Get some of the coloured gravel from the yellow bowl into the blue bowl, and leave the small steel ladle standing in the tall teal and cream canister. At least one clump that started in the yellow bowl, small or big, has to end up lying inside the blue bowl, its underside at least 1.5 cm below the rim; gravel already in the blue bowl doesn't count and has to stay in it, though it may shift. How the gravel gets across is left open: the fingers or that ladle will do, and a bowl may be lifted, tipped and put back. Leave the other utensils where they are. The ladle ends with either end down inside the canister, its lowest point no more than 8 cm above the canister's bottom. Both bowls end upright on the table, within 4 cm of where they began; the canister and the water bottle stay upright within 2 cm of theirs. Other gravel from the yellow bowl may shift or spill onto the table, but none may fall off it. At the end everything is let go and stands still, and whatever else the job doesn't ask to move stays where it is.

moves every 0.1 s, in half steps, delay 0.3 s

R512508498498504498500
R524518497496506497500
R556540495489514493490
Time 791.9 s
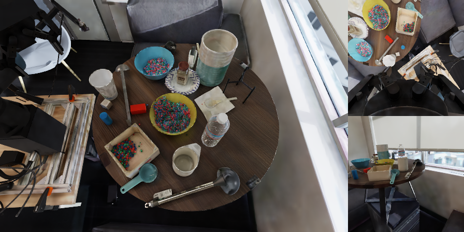C563 R422577326498600499440498420085

R578558494483520490490
R604580493476528487482
R614590492474532485491
R622596491474534485482
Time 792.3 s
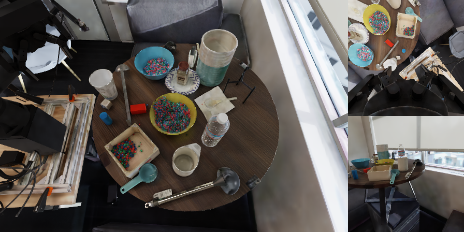C563 R429581325501600495435497424079

R624596488474534485490
R624596488474534485481
R624594488474534483491
R622592491474534483482
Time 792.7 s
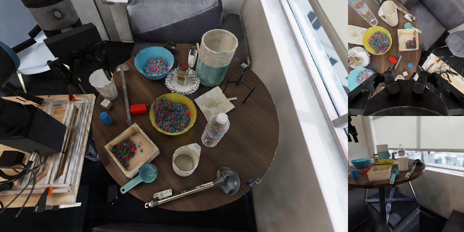C563 R450596323508597478421493439061

R624592490474532483491
R624592490474532485481
R624592490474532485490
R608588490476530485485
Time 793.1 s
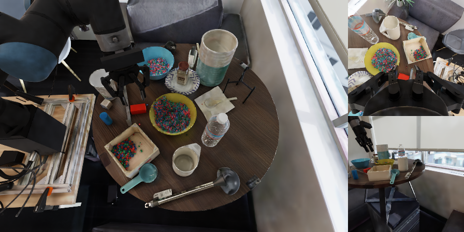C563 R473613321512591460409494459042

R594584492478526487493
R558566495487516492493
R534550500492510497500
R508526501
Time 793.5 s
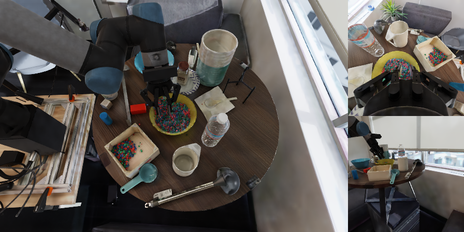C563 R494628319511582444403498478024

R502512502
R498504500
R498502500
hold
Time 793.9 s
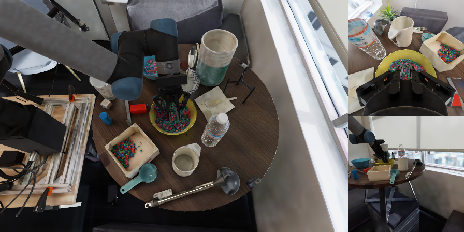C563 R501636318510579439401500484020

R496502501
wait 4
R500512500
R500524502
R500538502500502500500
R500544500
R500540500
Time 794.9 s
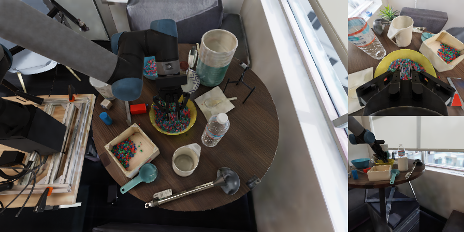C563 R501637318510579439401500484020

R500530500
R498520500
R498516498
R498514498
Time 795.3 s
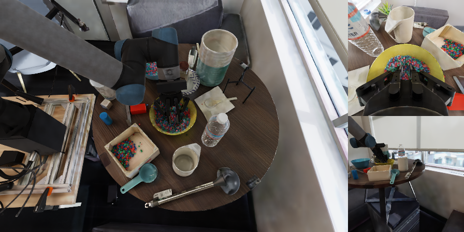C563 R501644319509579439401500485020

R500514498
R500510500
R500508498
R498506498
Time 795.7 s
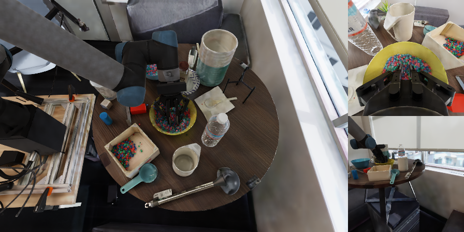C563 R501646319509579439401500485020

R500506498
R498504500
R500504500
R498504500
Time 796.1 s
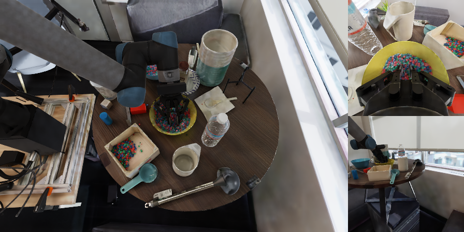C563 R501646318509579439401500485020

R500504500
R498504498
hold
R498504500500500500480
R500502500500500500480
R500502498500500500482
R500504498500500502488
R500502500500502502488
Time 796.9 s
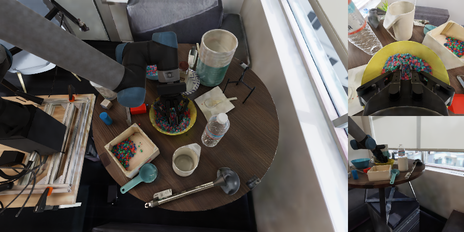C563 R501647319509579439401500485015

R500502500500502500488
hold
hold
hold
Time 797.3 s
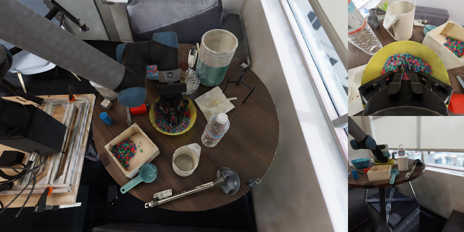C563 R501647318509579439401499485012

hold
R498488500
R498474500
R497436506502500502490
R498406512504500501490
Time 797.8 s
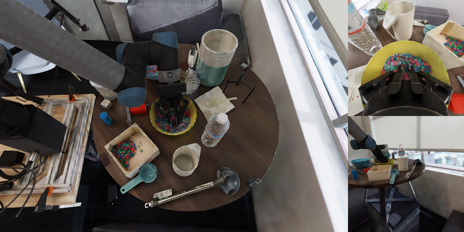C563 R501647318509578439401500485012

R488394548514498500490
R478402581522498501490
R465438623533498502490
R461466640537498505490
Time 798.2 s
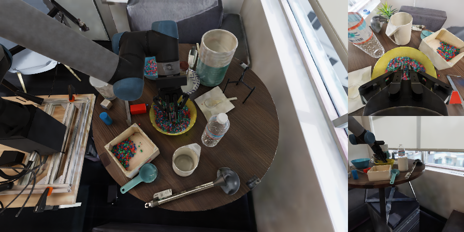C563 R499636320507580440401498485012

R457490653541498505490
R455492653541496505490
R455492653541498505490
R453494653541498505490
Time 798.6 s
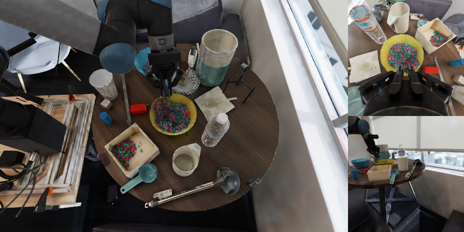C563 R493627341505590457401498484012

R456504647539498505490
R459516638537498503490
R469544605529498502490
R477568573521498503490
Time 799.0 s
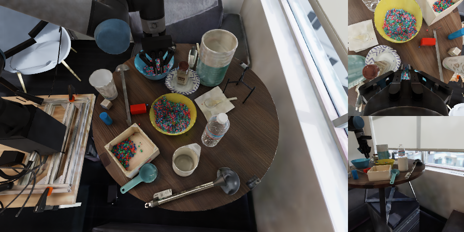C563 R485628368502598482402498482012

R488568536510498501490
R494550517
R499524504
R500510502
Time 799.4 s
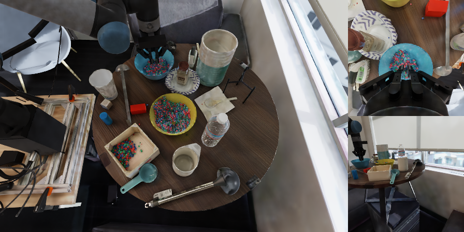C563 R479636386500600499402500480012

R500500502
hold
hold
hold
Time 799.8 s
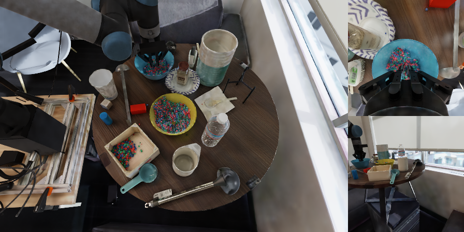C563 R479641387500600500402500480012

hold
R500498502500500500514
R500498502500500500514
R500486500500500500514
R502476500500500500505
R501444494
R502422488
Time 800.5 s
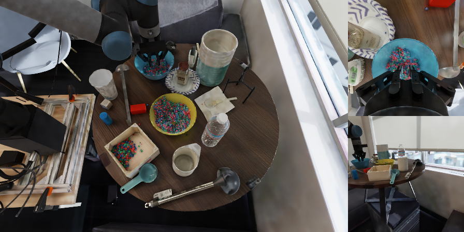C563 R479641387500600500402500480023

R501418445504500501500
R501434411508500501500
R488468376512498502505
R478492372512498500505
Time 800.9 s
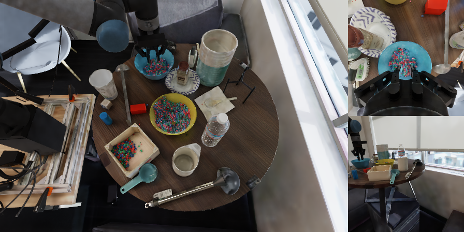C563 R478634387499600500402499480025

R453510371514498502507
R438508379514498502500
R414508394514498502500
R404508407512498502500
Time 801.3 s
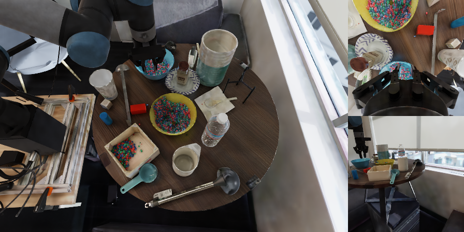C563 R476627365498600507402499479030

R406518429510498501500
R418526444508498501500
R450530468
R474528483
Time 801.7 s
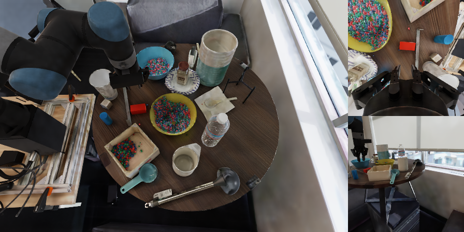C563 R461629347496599515403499478032

R496516497
R498508496
hold
hold
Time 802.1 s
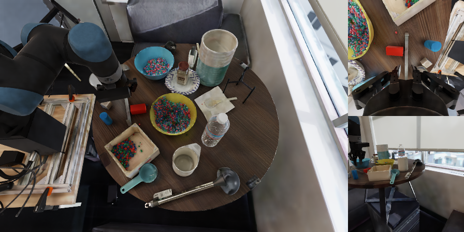C563 R452634341496598518403500477032

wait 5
R498514500
R498528500
R500546500
R500552498
R500546498
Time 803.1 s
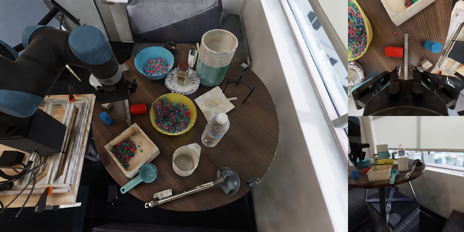C563 R452636341496598518403500477032

R500536500
R500520500
R500510500
R498502500500500500467
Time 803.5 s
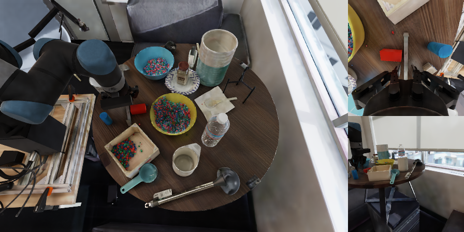C563 R452644341496598518403500477032

R500500502500500500467
R500500502500500500469
R502500500500500500485
R502500500500500500488
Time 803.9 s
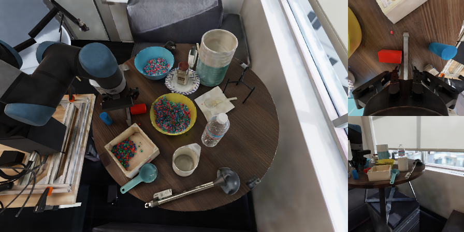C563 R452646341496598518403500477023

R502500500500500500488
R500500502500500500488
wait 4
R500486500
R500472500
R502436500
R502414500
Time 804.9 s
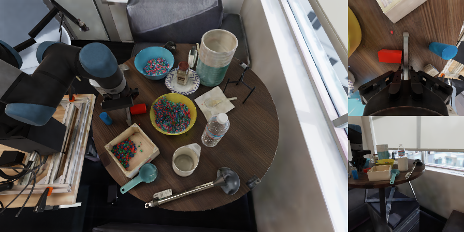C563 R452646341495598518403500477012

R517380504495496495490
R530366510491492489490
R564364524481482478490
R585376532474474473490
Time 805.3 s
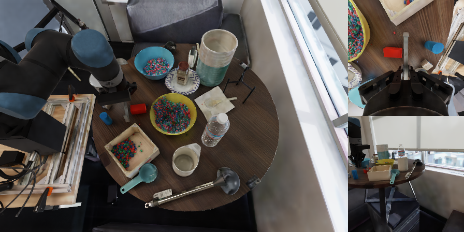C563 R452635341495598518403499477012

R604388541467468466490
R606390541467468466490
R608394543467466464490
R610394542465466466490
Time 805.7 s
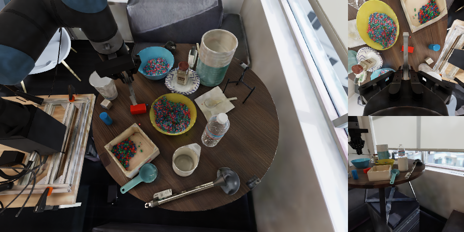C563 R463612345507600506407508465012

R610396542465466464490
R610396544465468464490
R608394543467466464490
R608394545465466466490
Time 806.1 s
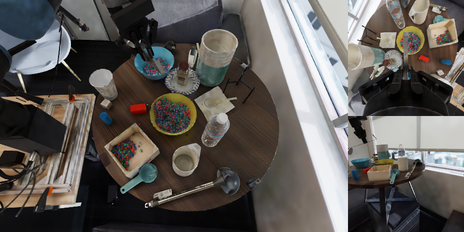C563 R483593353529595489419518444012

R608396545465466466490
R611396546465466466490
R615402546465466464490
R621408545465466464490
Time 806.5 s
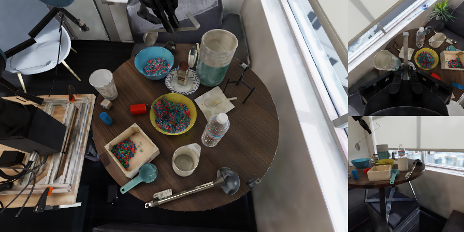C563 R503574361552583479438520424012

R627422548467468466490
R633432550467468466490
R625452545470472470490
R616468540472476473490
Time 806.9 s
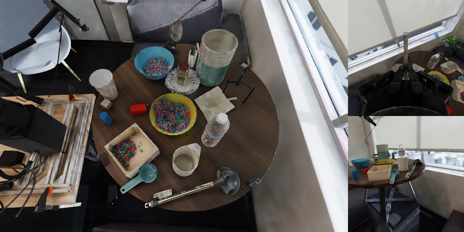C563 R524557369574563476459513410012

R582484528482484482490
R557490521489488489490
R523496509496494497490
R510498503
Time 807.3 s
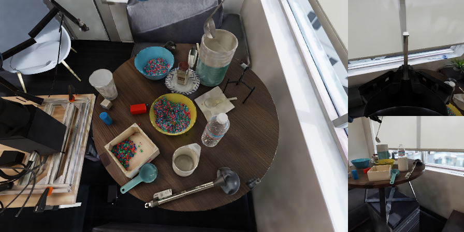C563 R547548377587545480477502403012

hold
hold
hold
hold
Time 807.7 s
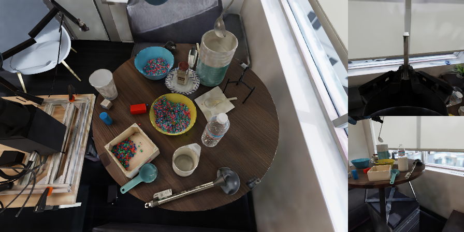C563 R551548379589541483481500402012

R500510498
R500522498
R500556500
R500582500
R500610500
R500618500
R500626500
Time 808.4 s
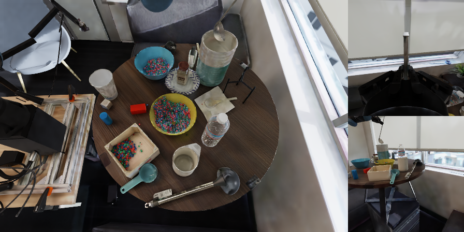C563 R551551379590541483481500402012

R500626500
R500624500
R500620500
R498598500
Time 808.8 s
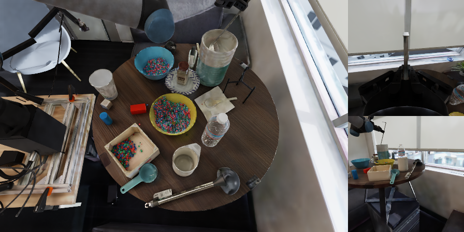C563 R552574379590541483481500402012

R498576498
R498550498
R500538500
R500522500
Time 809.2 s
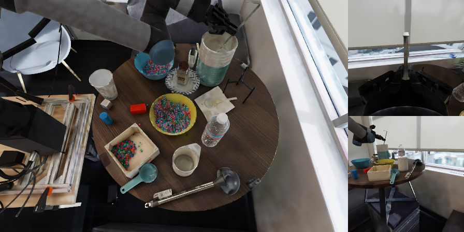C563 R552593379590541483481500402012

R498512500
hold
hold
hold
